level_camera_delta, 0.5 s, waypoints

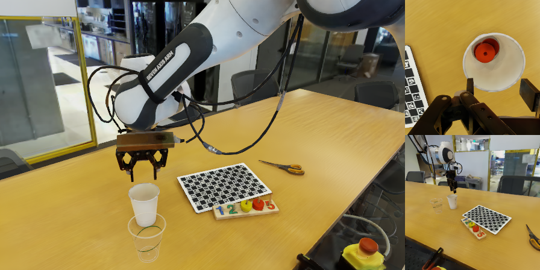R -153 443 642, -1 100 2, -97 -1 -24, 60. Camera 593, 2 42 91, 100 -4 0

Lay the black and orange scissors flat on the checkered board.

R684521604498463498501
